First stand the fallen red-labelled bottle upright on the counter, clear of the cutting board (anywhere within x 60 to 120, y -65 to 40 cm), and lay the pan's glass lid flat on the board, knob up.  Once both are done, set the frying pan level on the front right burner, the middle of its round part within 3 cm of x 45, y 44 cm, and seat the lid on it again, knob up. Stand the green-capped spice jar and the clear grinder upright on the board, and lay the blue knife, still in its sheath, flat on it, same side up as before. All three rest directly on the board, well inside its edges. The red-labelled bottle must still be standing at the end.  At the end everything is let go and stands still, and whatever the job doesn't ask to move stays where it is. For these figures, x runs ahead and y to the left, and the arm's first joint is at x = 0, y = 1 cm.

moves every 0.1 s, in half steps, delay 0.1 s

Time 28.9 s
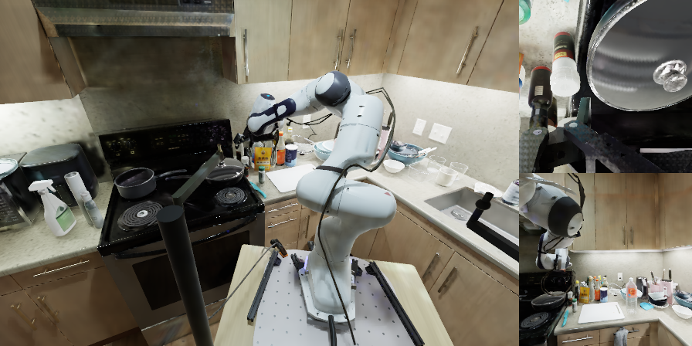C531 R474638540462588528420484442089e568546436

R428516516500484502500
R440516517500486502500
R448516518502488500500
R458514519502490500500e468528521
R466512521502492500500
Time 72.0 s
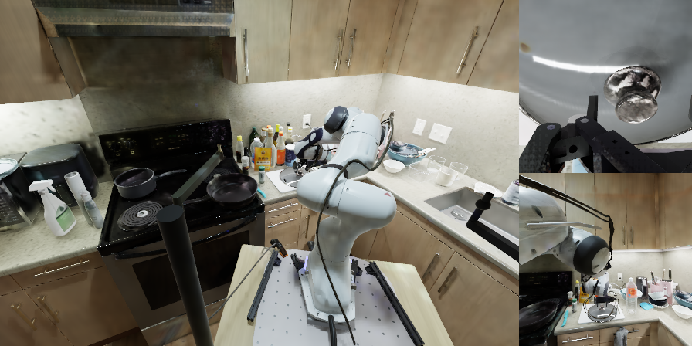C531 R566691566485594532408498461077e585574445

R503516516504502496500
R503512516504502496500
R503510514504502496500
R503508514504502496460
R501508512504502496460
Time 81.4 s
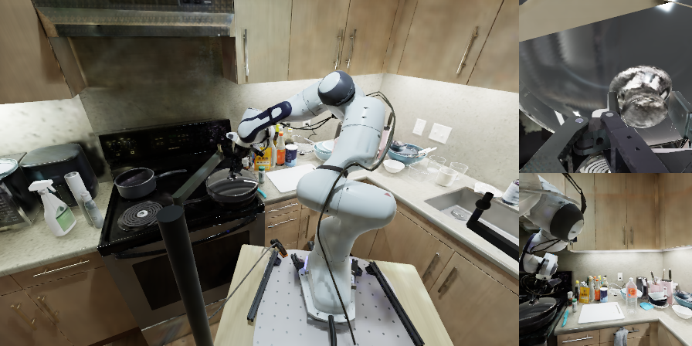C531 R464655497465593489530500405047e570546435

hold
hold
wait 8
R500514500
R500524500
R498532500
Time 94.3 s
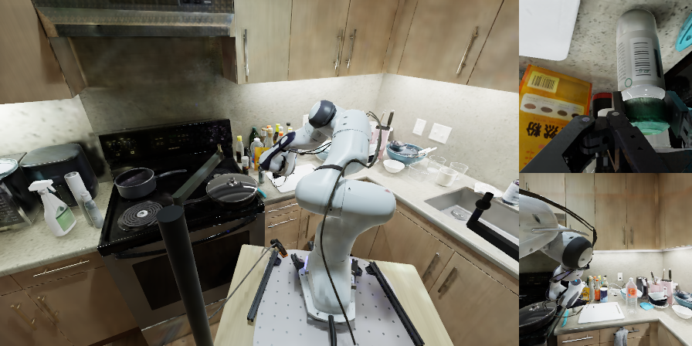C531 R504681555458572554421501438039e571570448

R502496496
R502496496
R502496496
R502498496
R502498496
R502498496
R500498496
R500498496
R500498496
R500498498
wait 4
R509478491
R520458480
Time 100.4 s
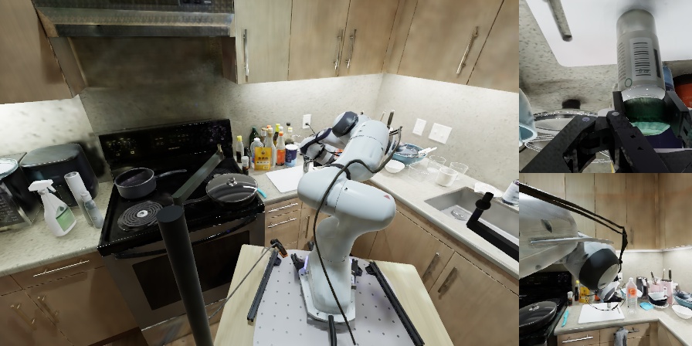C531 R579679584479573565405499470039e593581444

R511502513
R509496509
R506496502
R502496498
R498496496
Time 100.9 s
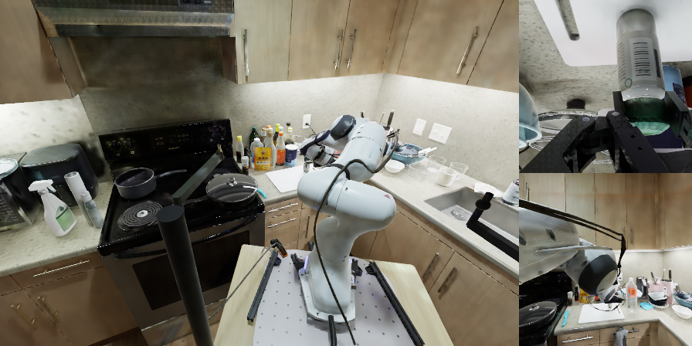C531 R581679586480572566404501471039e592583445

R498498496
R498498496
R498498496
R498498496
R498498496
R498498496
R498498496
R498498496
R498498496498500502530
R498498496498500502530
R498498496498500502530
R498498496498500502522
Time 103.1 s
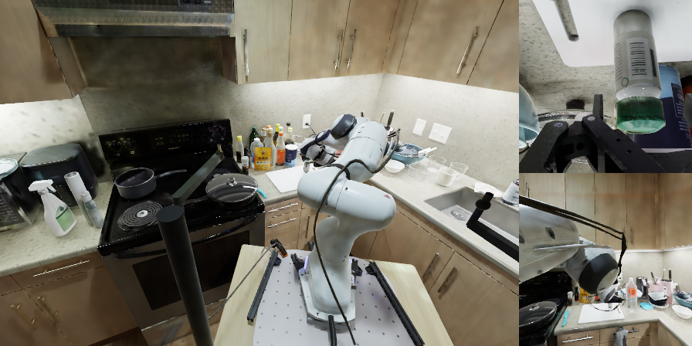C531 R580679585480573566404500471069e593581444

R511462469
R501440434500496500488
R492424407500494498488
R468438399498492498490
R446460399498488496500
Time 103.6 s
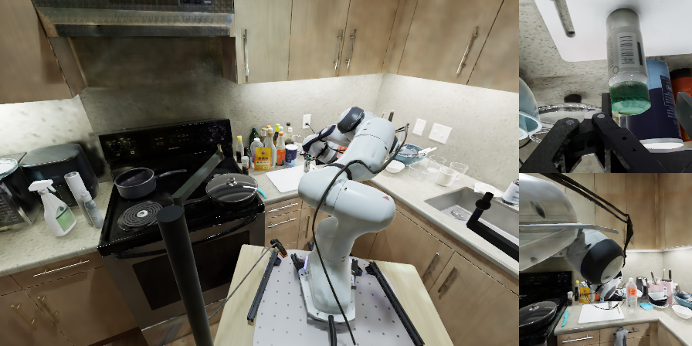C531 R580671577477573564405498469057e596573439

R432480406498488496500
R443490433500490496500
R442492443500490498500
R444490447502490498500
R438486447502490498500
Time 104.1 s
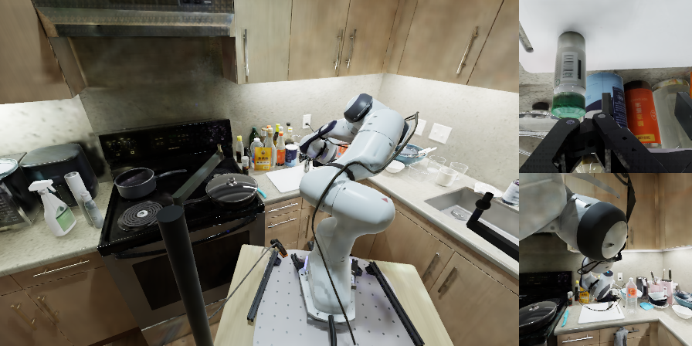C531 R567670562472576559408496461057e598562434

R453484460504492498500
R451484460504492496500
R449484458504492496500
R440486453504490498500
R453484464504492498500
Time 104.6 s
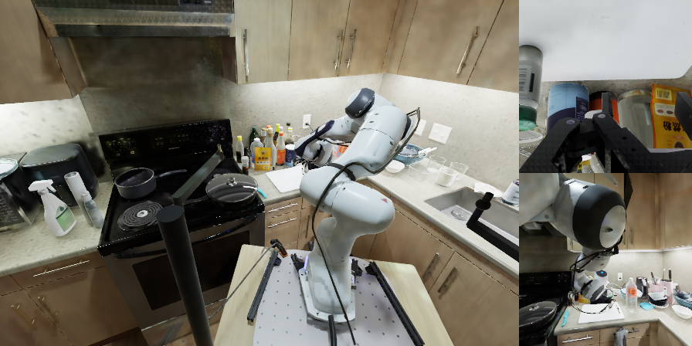C531 R556671552468577555411494456057e597557431

R451486464504492498500
R449486464506492499500
R439488459506490499500
R452486472506492499500
R450488470506492499500
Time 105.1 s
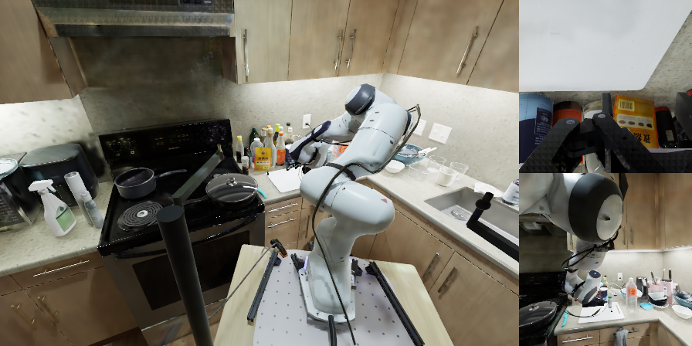C531 R544672541463578550414492450057e596554430

R448488470506492499500
R439492463506490499500
R450488476506492499500
R448490476506492499500
R444492477506492499500
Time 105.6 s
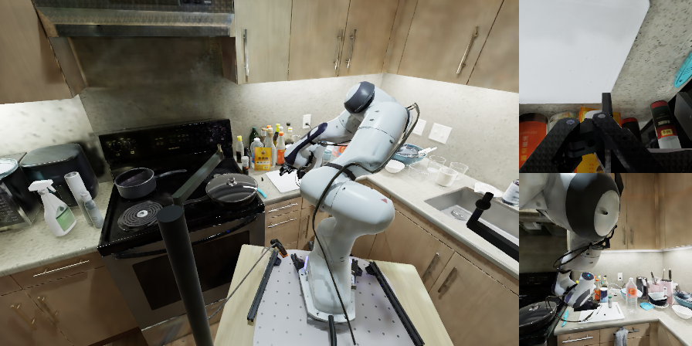C531 R534675531460579546417490445057e594552430

R436494471506490499500
R447492484508492499500
R449490486508492499500
R454488492508494499500
R458488495508494499500
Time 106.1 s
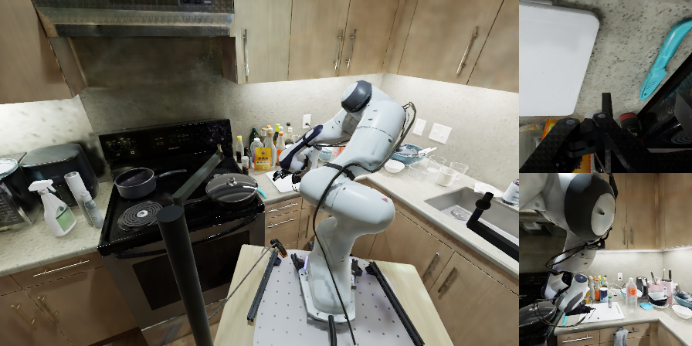C531 R524678521456580541421488440057e592552431

R462486499510496499500
R465486505510496499500
R477484514510498499500
R480482518510498497500
R484482521510500497500
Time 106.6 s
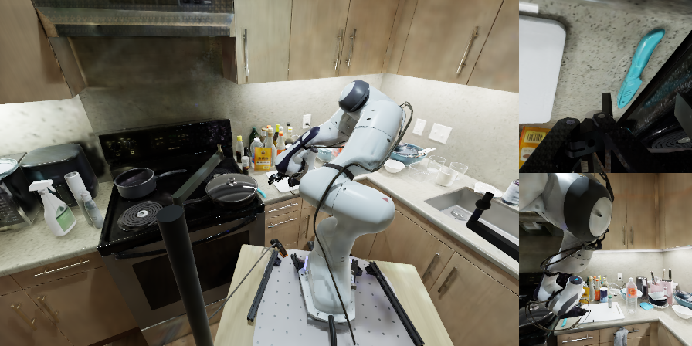C531 R519679516455580539423487437057e590551432

R484482521510500497500
R484484521510500499500
R484484519510500499500
R484484521510500499500
R488484525510500499500
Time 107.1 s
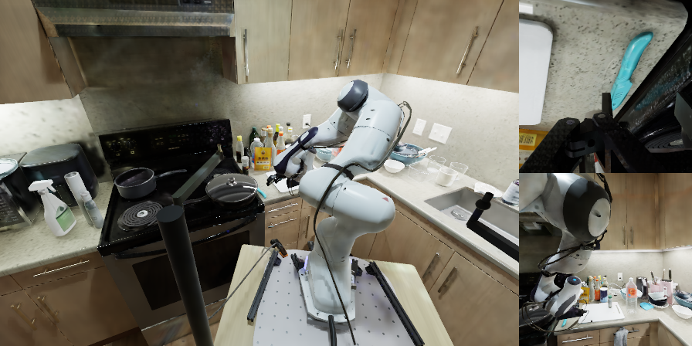C531 R516680514454580538424486436057e589551432

R492482529510500499500
R493482532510502499500
R495480534510502499500
R495480534510502499500
R495480534510502499500
R496484530510502499500
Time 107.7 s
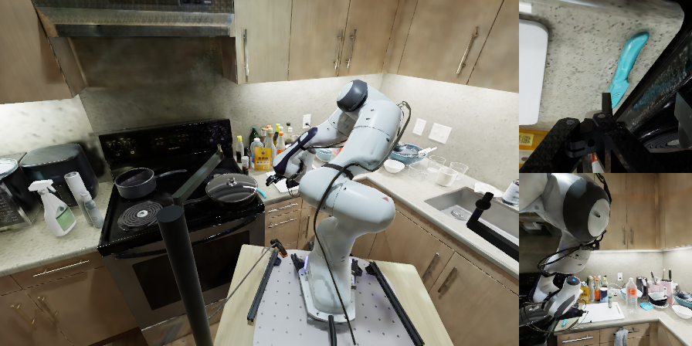C531 R515679514454580539424487436057e589551432

R496488526506500499500
R501496518
R503500512
R506506504
R504508498
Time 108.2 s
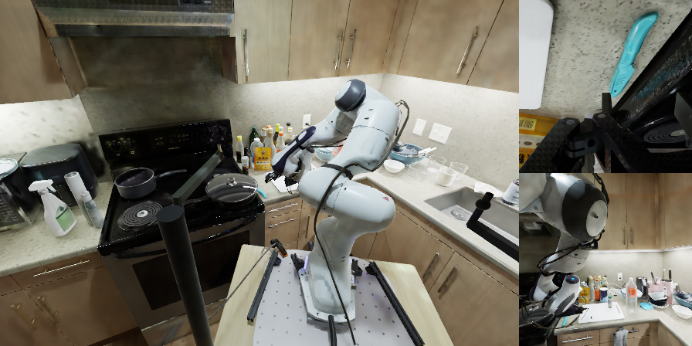C531 R515677518454579542424490436057e587551433

R502506496
R500504496
R498504498
R498502498
R498502498
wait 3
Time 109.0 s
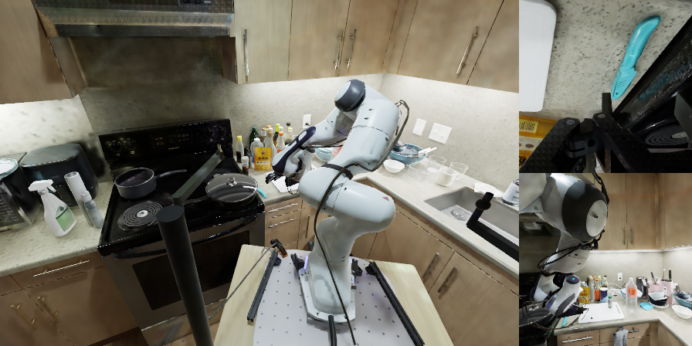C531 R515677518455579541424490436057e587552434

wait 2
R489520509
R478540518
R467564529
R457580539
R463568535
R467566535
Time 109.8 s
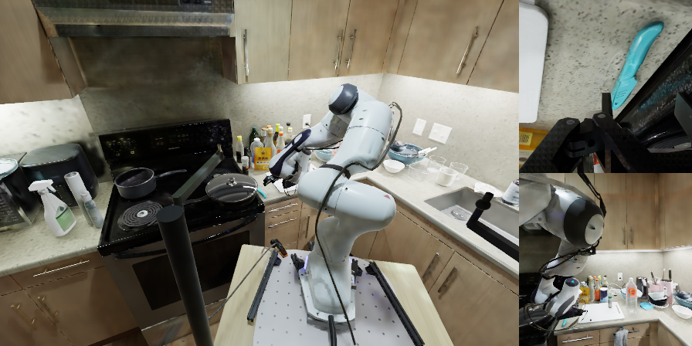C531 R510685520455580539424489435057e583556438

R471562536506502502500
R483548531506502500500
R484544527506502500500
R484542525506500500500
R488532519506500500500
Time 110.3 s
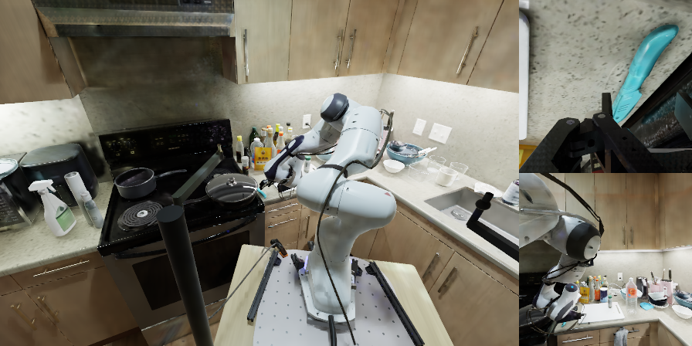C531 R506693524455580539424488436057e579564444

R488534519506500500500
R491534517506502500500
R491534517506502500500
R493528513506502500500
R493526511506500500500
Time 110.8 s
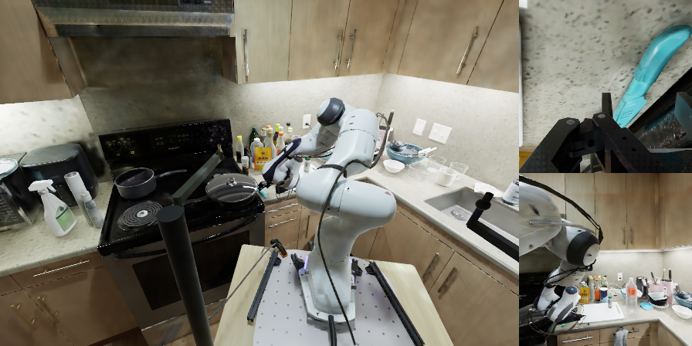C531 R504697527454580539424488436057e577568446

R493526511506500500500
R493528511506500499500
R493530511
R493528511
R495522508
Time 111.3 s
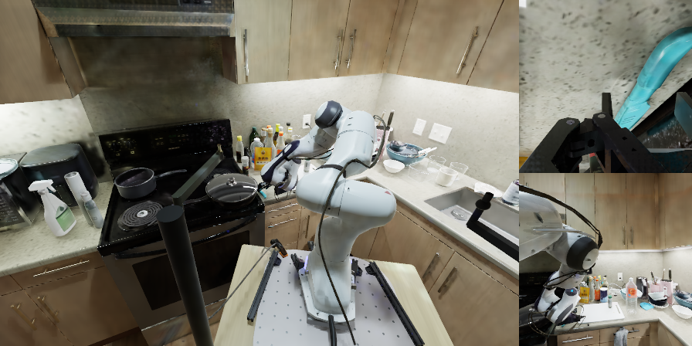C531 R503699528454580539424488436057e576571447

R498518506
R502514504
R504512504
R504512502
R502512502
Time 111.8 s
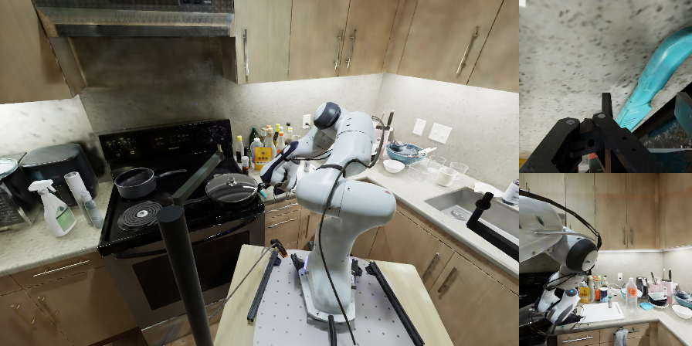C531 R502700529455580540424489436057e575572448

R500512500504502500460
R500510500502500500460
R498506500502500500460
R500500502502500500460
R500496502500500500466
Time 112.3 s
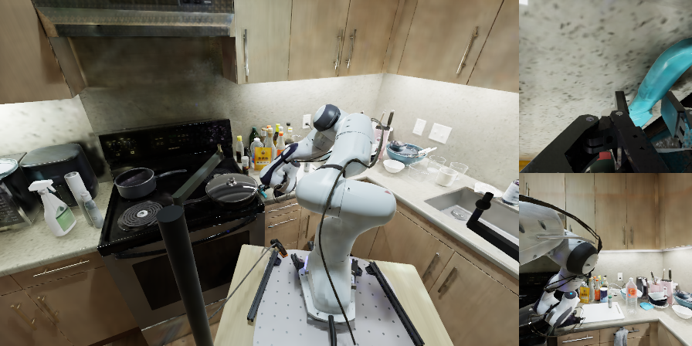C531 R502702529455579541424490436025e575574448

R500496502500500500476
R500496500500500500479
R500498500500500500479
R500498498498500500479
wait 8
R508476499
R518456499
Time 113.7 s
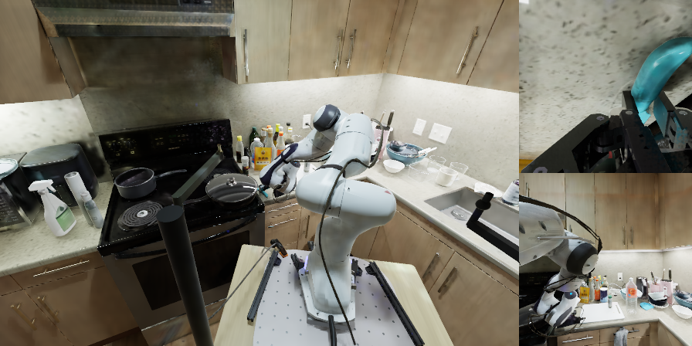C531 R502702529455579541424490436022e576573448

R538440507500496500490
R555432511500492500490
R575446516500486500490
R587464521502478500490
R586480523502474500490
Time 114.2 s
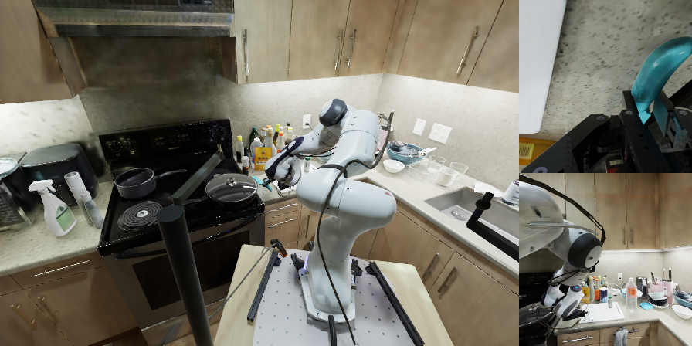C531 R512693534454580539427491433022e583569444

R583490535504472500490
R578494547506472502490
R572498556508472503490
R569500562510474505490
R571502564510474505490
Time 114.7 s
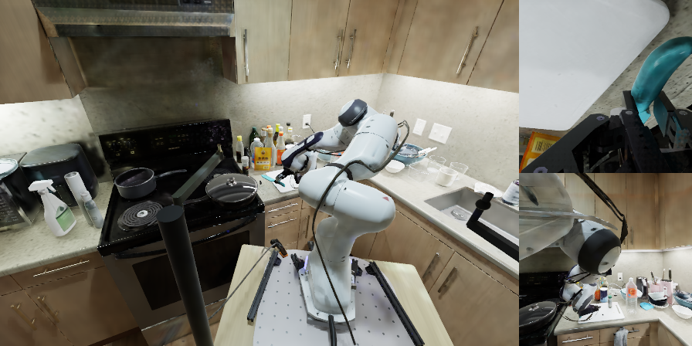C531 R529691539451582531438492422022e596571439

R573502566509474507490
R577502567512474505490
R579502569512474505490
R581504569512474505490
R581506569510474505490
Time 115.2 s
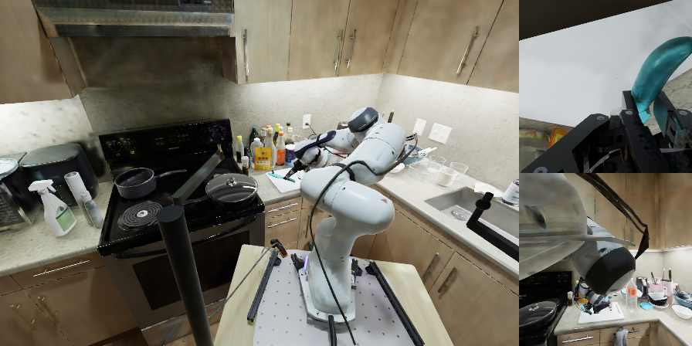C531 R543690548447581523452493413022e603579437

R579508567510476505490
R571512562510480505490
R550516548510486505490
R537530539508490503490
R526542530508494503490
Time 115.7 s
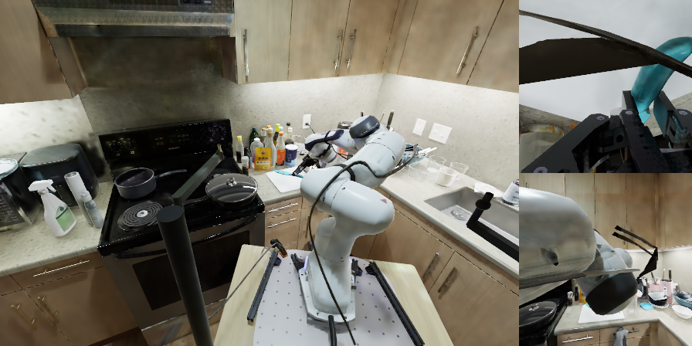C531 R554689555443580518462494408022e604586438

R522546528506494500490
R520542524506496500490
R520540520506498500490
R521538516506498500490
R519538512
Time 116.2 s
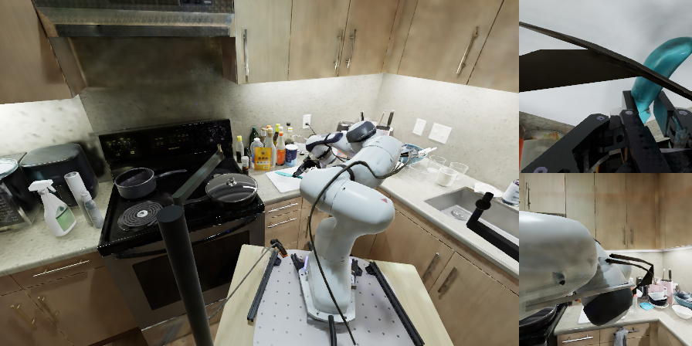C531 R555694558442579518464495407022e603592439

R519538510
R517538509
R517538507
R517532507
R519528508
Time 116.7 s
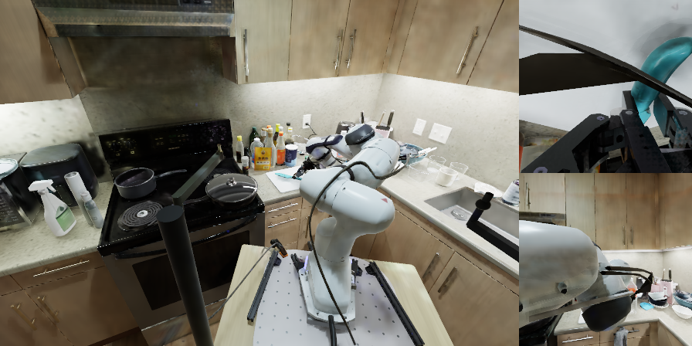C531 R555697558441579518465495407022e602594440

R519524508
R519522508
R519522508
R520522506
R516520505
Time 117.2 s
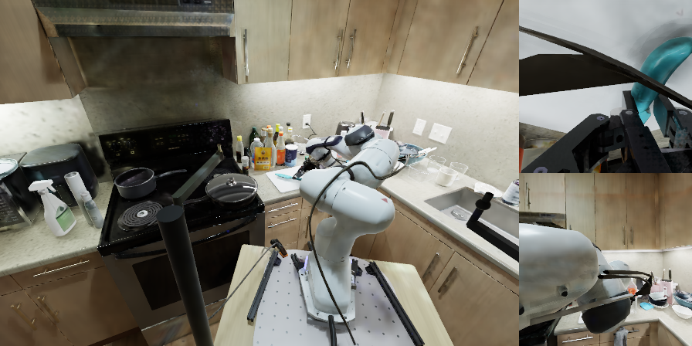C531 R556698558442579518465496406022e602596440

R510514503
R506506502
hold
hold
hold
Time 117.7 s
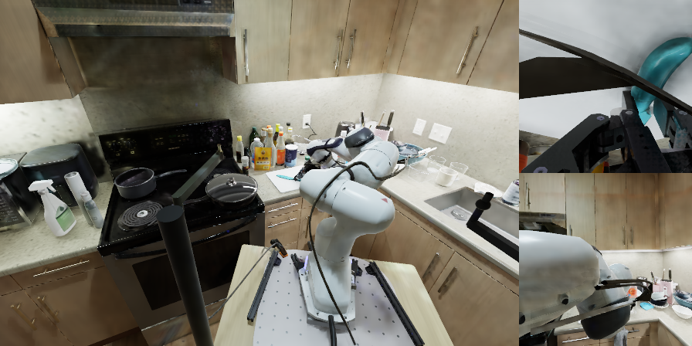C531 R557700559442579519465497406022e602598440

R496498500
R496498500
R496498500
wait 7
R500498498500500500523
R500498498500500500523
R500498498500500500523
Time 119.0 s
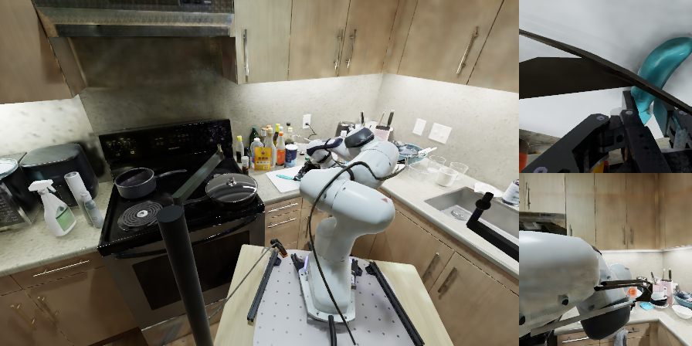C531 R557700559442579519465497406030e602598440

R502500498500500500515
R502500498500500500506
hold
hold
hold
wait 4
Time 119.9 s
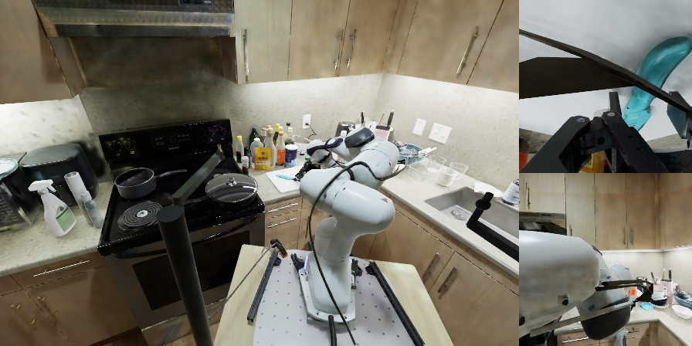C531 R557700559442579519465497406045e603596439

R506474497
R512448495
R491412487500506498534
R468384475498512498534
R429380464496522496532
R397386453495528494522
R378400448495532492513
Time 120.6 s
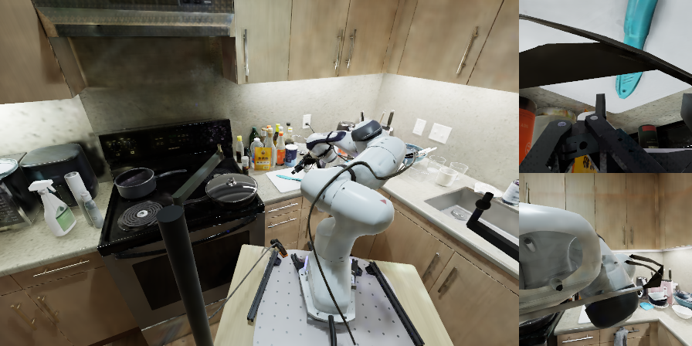C531 R549682559442577526458499409075e605586437

R372410445495534492500
R389426455495532492500
R410440469495528492500
R431450480495528490500
R460462493495524492500
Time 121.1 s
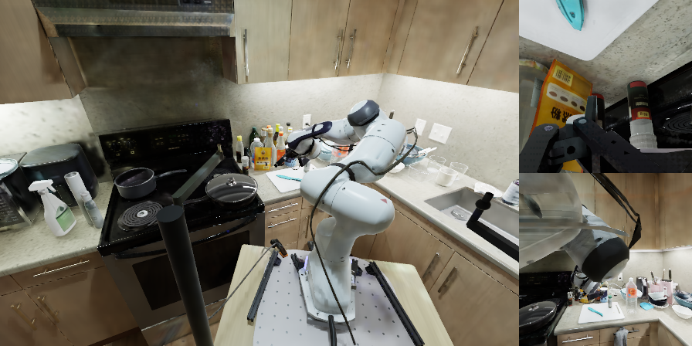C531 R524669553446577534445498417079e598569437

R458462503497524492500
R451460510497524492500
R439458515499526492500
R447462516499522494500
R442460519499524494500
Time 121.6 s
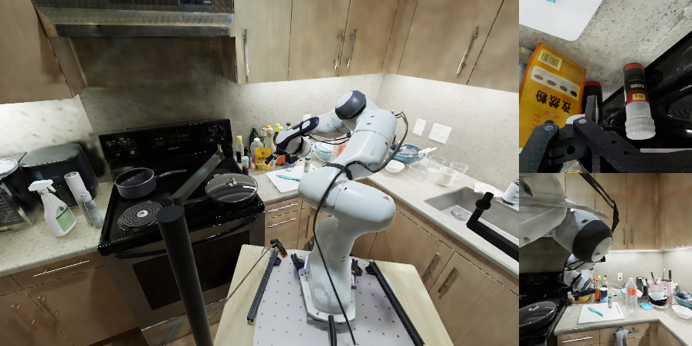C531 R512664553451578538437498423079e587561439

R442458525499524494500e393446505
R435458531500526494500
R445458530500522494500
R443454533502522494500
R449456536502522496500
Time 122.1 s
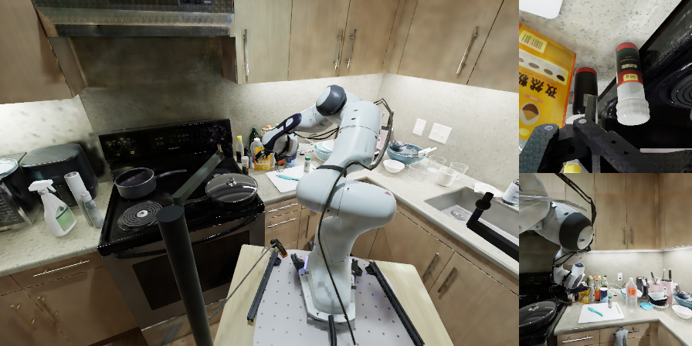C531 R499660555456579542430499429079e572555441

R455460536502520498500
R457462535500518498500
R463466531500516500500
R476470528500514500500
R480474524500512500500
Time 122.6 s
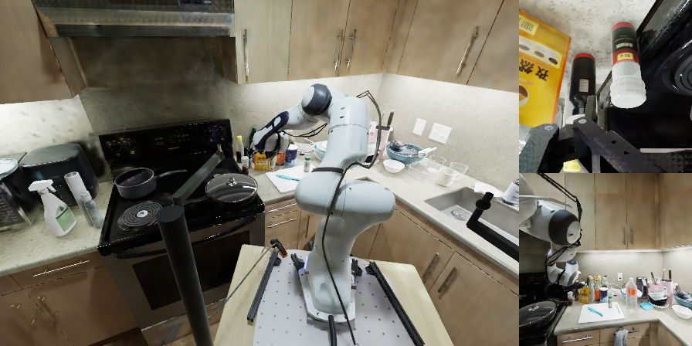C531 R491657558460579546425500434079e561553441

R482476523500512500500
R482476523500512500500
R478474520500510500500
R476474520500510500500
R476474518500510500500
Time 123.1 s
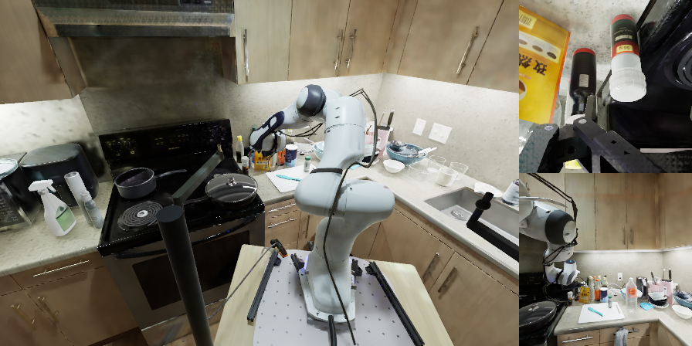C531 R488656559462580547423501436079e557553441

R481476516500510500500
R487478515500508500500
R491478513500506502500
R495480514500506502500
R495480514500506502500
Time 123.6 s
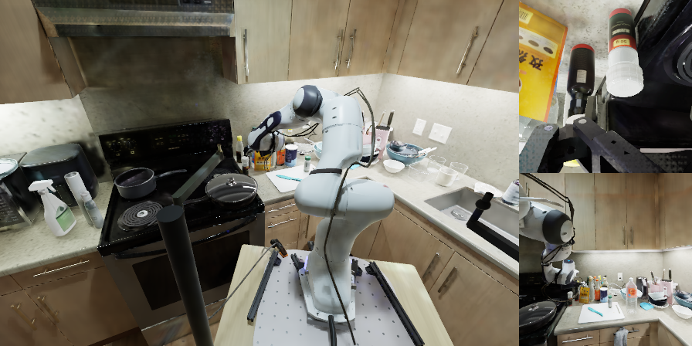C531 R486656560463580548422501437079e554553441

R495480514500506502500
R495484510
R494488505
R496496500
hold
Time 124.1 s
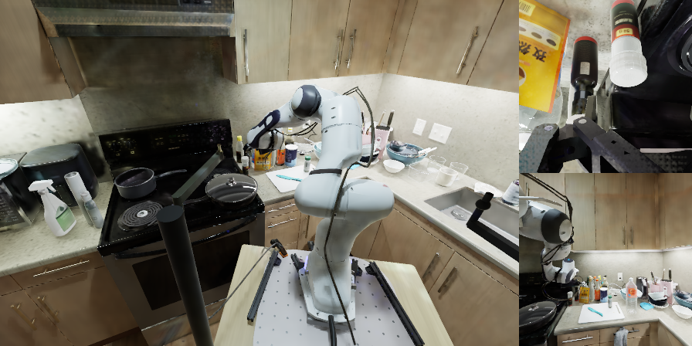C531 R485653561463579549420500439079e553552441

R502504498
R504504498
R502504498
hold
hold
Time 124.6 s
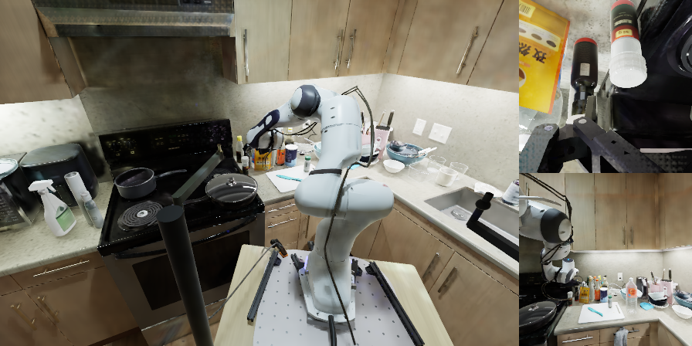C531 R486653561463579549420500439079e553552441

hold
R491520513500500500492
R480542526500500500492
R473556536500500500493
R466566543
R466568545
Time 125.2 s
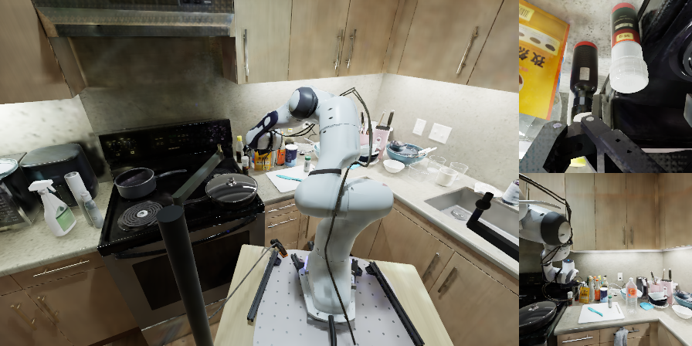C531 R484657563464580548420501439070e551556442

R468566548
R472560548
R474556546
R481544539
R481540535
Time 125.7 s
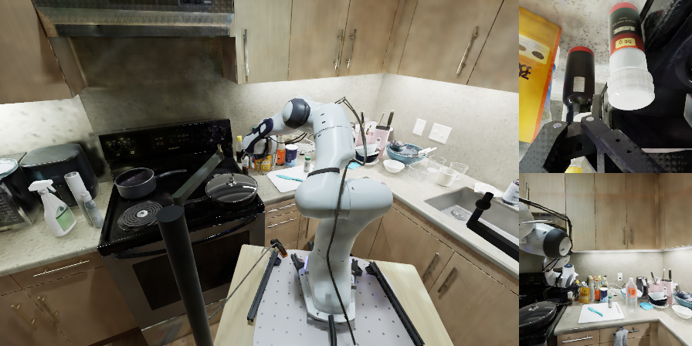C531 R480666568464580547420500440070e547565447

R483538533
R485538531
R488534525
R490532523
R492532521
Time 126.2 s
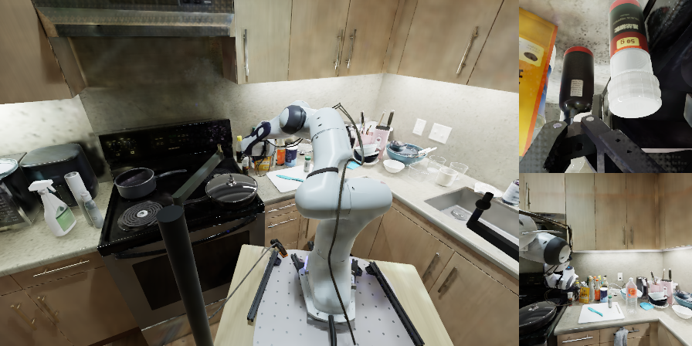C531 R477670571464580548420499440070e545571449

R492532521
R492532521
R492532521
R494528520
R497524518
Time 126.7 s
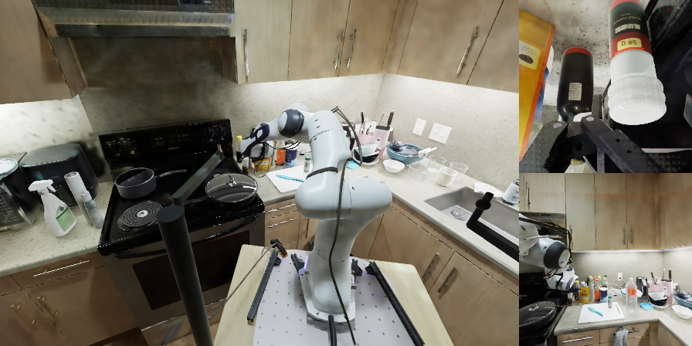C531 R476672573463580547420499440070e543574450

R499522514
R499518512
R501518510
R501518508
R501516508
